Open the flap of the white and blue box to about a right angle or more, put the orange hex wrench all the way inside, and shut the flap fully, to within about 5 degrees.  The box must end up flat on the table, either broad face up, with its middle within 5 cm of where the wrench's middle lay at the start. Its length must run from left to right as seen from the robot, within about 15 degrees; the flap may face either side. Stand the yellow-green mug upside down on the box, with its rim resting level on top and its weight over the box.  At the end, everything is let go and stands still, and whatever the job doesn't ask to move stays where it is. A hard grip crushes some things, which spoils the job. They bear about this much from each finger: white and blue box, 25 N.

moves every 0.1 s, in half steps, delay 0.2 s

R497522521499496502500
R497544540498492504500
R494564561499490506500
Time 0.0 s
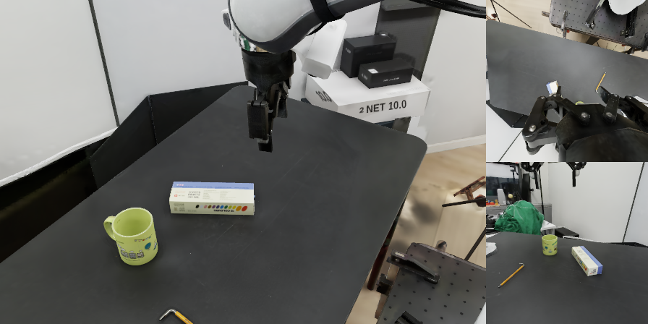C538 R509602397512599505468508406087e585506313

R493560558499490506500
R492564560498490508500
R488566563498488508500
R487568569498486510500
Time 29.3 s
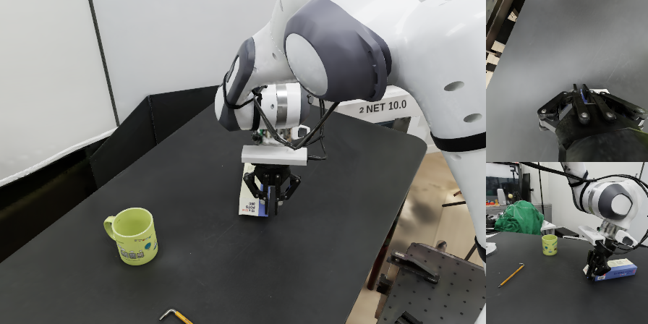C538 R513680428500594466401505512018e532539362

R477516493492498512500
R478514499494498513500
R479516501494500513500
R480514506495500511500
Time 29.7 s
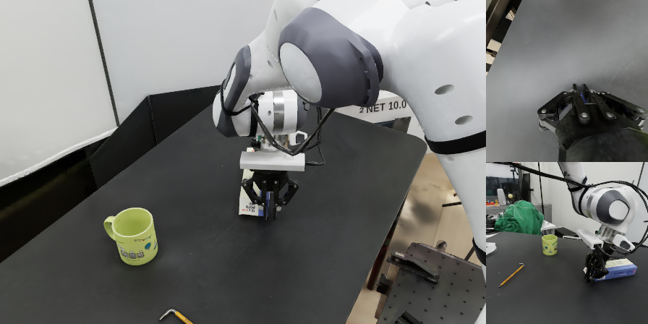C538 R512683427501593464401505511018e531541363

R481514509495500511500
R479510508495500511500
R480506504495500511500
R479504501494500513500
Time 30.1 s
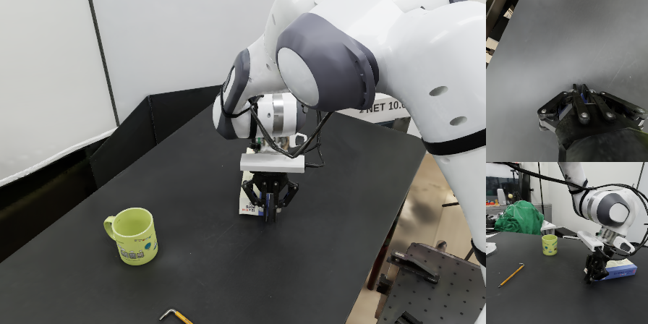C538 R512685428501593464401505511018e531543364

R478500499494500513500
R478500499494500513500
R479500497494500513500
R484500497496500509500
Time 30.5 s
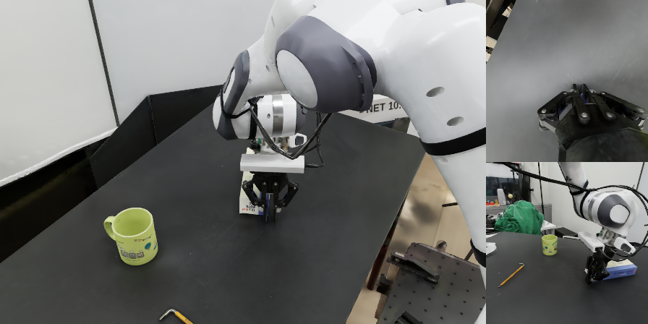C538 R512685429500593464401505511018e531544365

R491500496495500506500
R495498497
R497498496
hold
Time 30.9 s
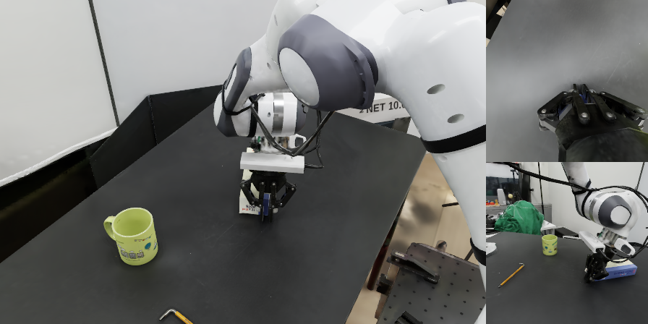C538 R510685429496593463401500511018e532544366

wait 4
R503500499512500497500
R501500498522500495500
R503500499533500496500
R504498495540502494500
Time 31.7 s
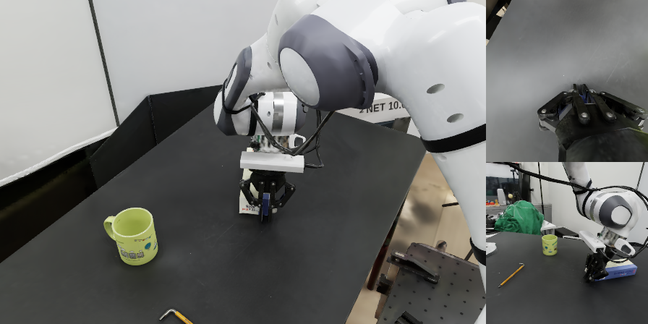C538 R509685429496593463401500511018e532544365

R507500494543502494500
R511500494543502494500
R514500493534504494500
R515500496522504495500
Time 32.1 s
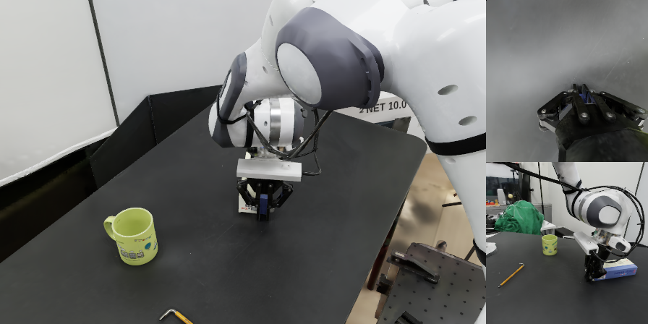C538 R508686431497597478400499510018e530540361

R517500497513504495500
R516500499508504497500
R516500499508504497500
R516500499508504497500
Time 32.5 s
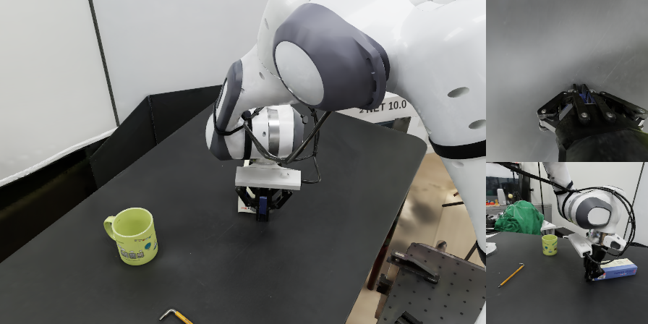C538 R508686431498599486400499509018e529538358

R516500499508504497500
R516500499508504497500
R515500496506504496500
R511500494
R510500493
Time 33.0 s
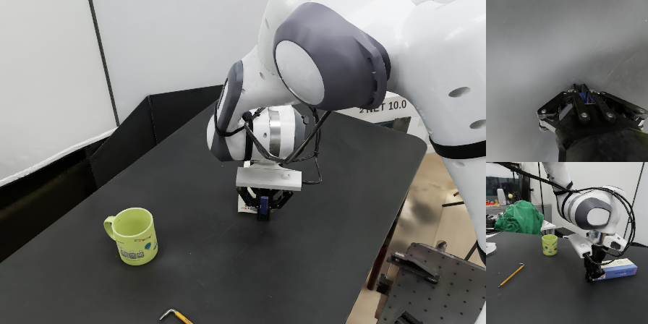C538 R509686431498599488401499510018e529538357

R507500494
R505498494
R504498495
R502498496
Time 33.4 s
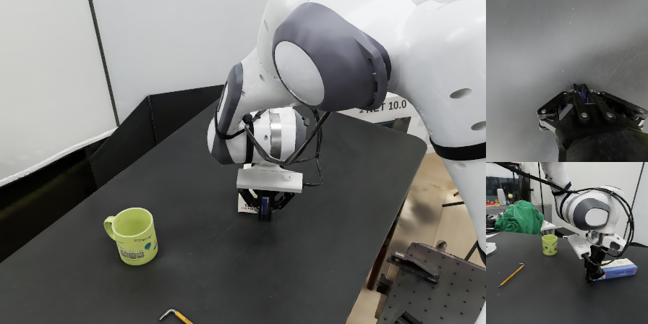C538 R510686431499599490401500511018e529538357

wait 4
R496498498
R494498499
R494498499
R494498499
R494498499
R494498499500498500490
R494498499500498500490
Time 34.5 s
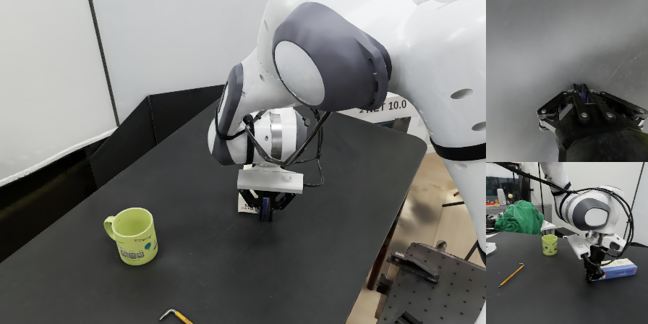C538 R510686431499599490401500512018e529538356

R496498500500498500492
hold
R500498504
R500498504
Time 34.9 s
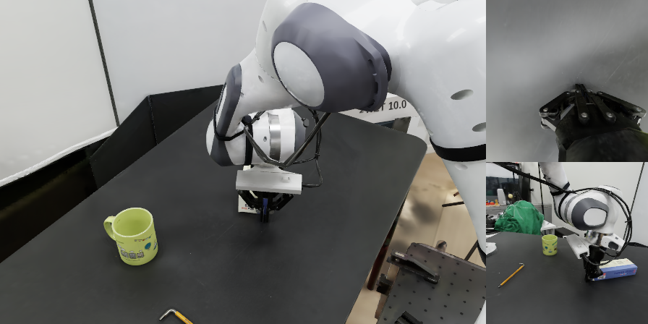C538 R509686430499599490401501511008e528538356

R500498504
R500498504
R500498504
R500498504
R500498504
R500496504
R499494502495502502500
R498492499490502502500
R498490495480502504500
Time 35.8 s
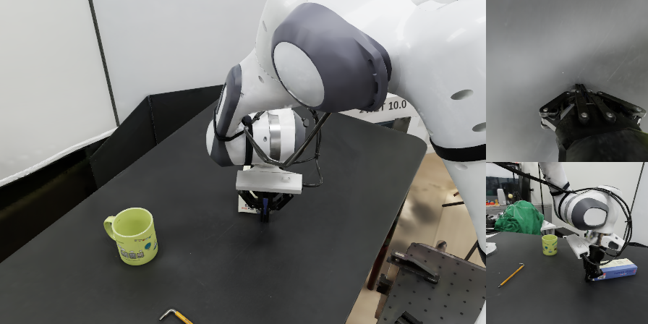C538 R509686430500599490401501511008e528538356

R497488492471500504500
R495486491464500505500
R493486492463500505500
R492492494460500506500
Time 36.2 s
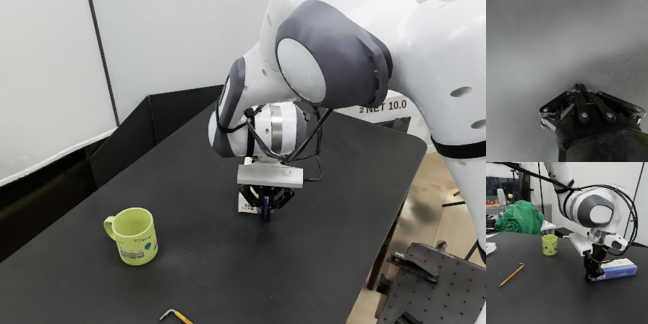C538 R510684429499598482401501511008e530538358

R490500493460498506500
R487506494463498505500
R486510496463498505500
R486512496470496503500
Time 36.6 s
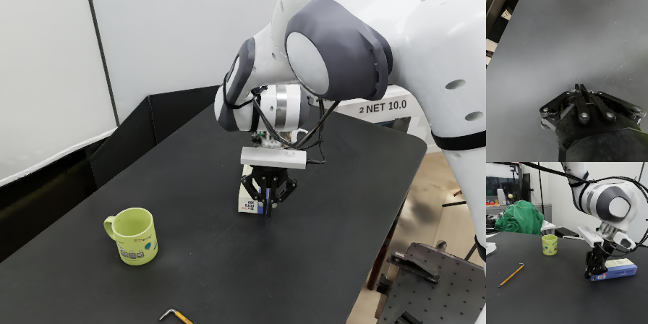C538 R510680428496593464401500512008e533539363

R486514498474496503500
R485514500481496502500
R485514500488496503500
R486514498492498503500
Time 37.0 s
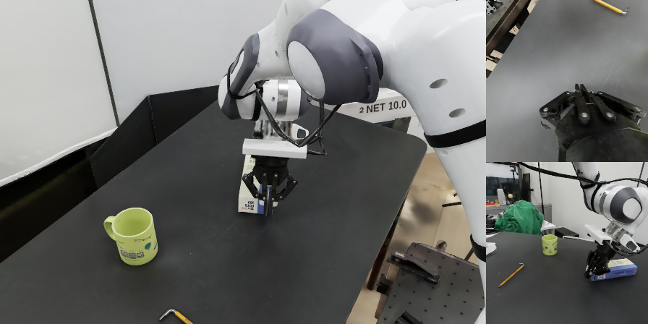C538 R511679427495587451401501512008e534544368

R486514496495498502500
R485512495495498502500
R485512495495498502500
R488510497
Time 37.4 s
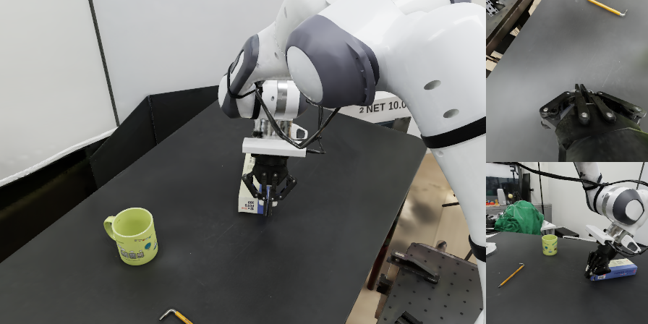C538 R510680427495586449401501512008e534546370

R494510499
R497506501
hold
hold
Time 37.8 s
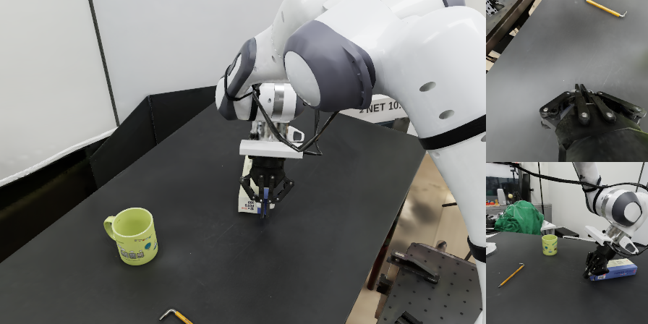C538 R509681427495585448401501511008e534548370

R498496499
R496496498
R497496496
R497496496
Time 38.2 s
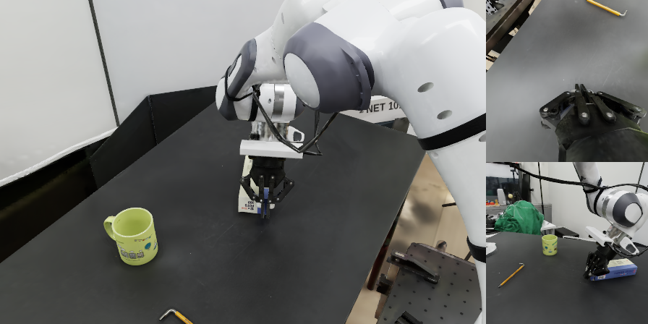C538 R509681427495585447401501511008e534548371

R497496496
R499496497
R499496497
R498500499513500500512
R498504499525500498512
R498508499537500497510
R501510494544500496500
R505508489547500493500
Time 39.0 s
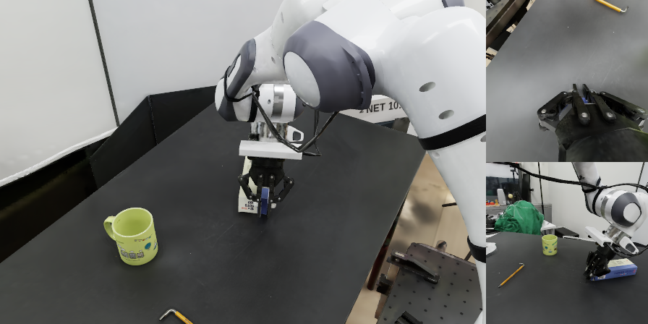C538 R508682428495587452401500511019e534547370

R510504487547502493500
R514502489547502493500
R517500492545502493500
R521500499533502496500
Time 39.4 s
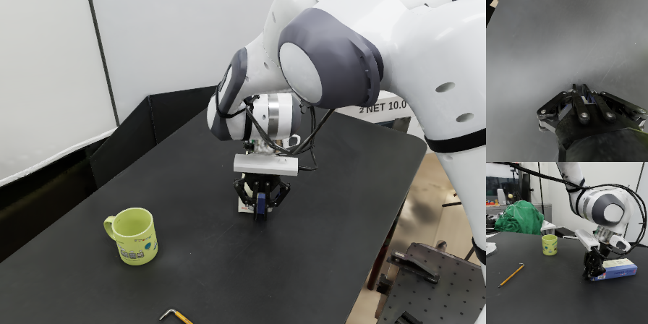C538 R506685429497596471401500510020e531541363

R521498503521502497500
R520496509514502498500
R520496514510502498500
R517498515507502499500
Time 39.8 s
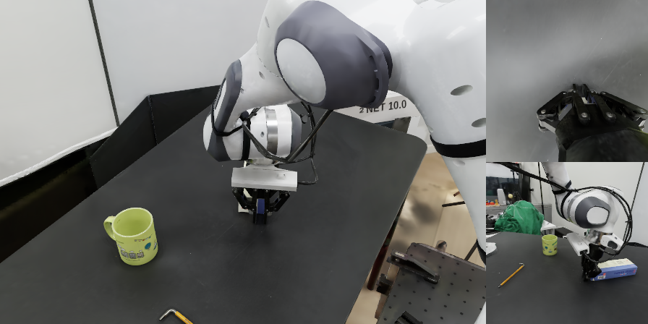C538 R507686429498599484401500511020e529538358

R515498516507500499500
R511500518507500499500
R510500516507500499500
R510500516507500499500
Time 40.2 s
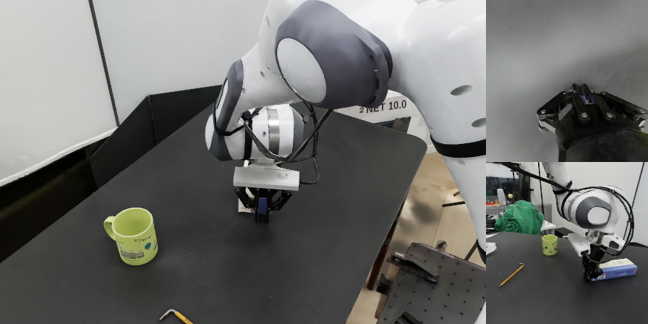C538 R508686429499599485401500511020e529538358

R508500515507500499500
R508500515507500499500
R508500515507500499500
R507500512
R506502505
R504504500
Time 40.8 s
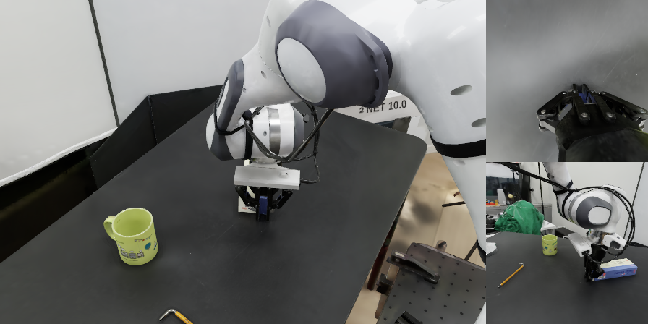C538 R508686431498599487401500512020e530538358

R504504497
R502504496
hold
hold
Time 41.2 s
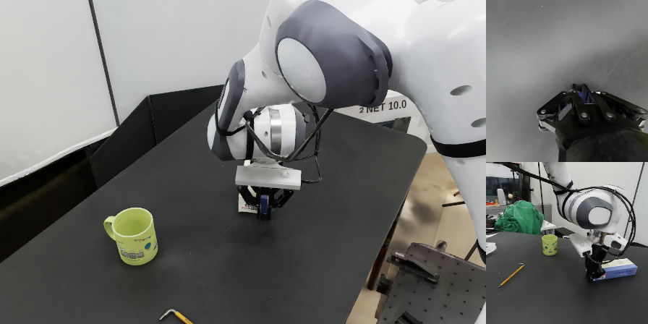C538 R509686432499599488401500512020e530538358

hold
hold
hold
hold
